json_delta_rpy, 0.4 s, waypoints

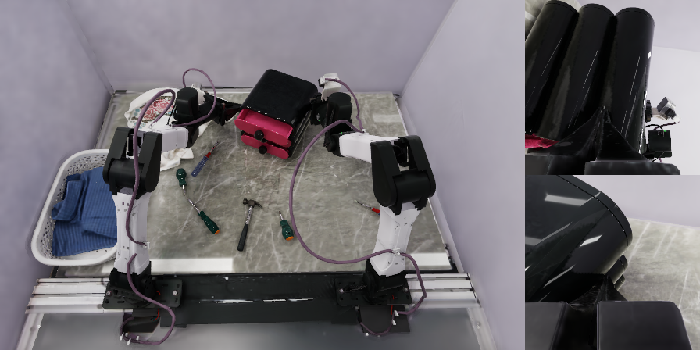R 563 -185 132, 95 21 -25, 21 -98 1, 0. L 557 63 141, 68 -70 -20, 15 -13 98, 0. Camera -123 9 860, 50 -2 -86, -2 -100 2

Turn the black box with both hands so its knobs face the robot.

{"right": {"position": {"x": 40.5, "y": 29.4, "z": 0.0}, "rotation": {"roll": 0.7, "pitch": -0.9, "yaw": 25.1}}, "left": {"position": {"x": -45.3, "y": -19.3, "z": 10.0}, "rotation": {"roll": -1.5, "pitch": -2.4, "yaw": 13.9}}}
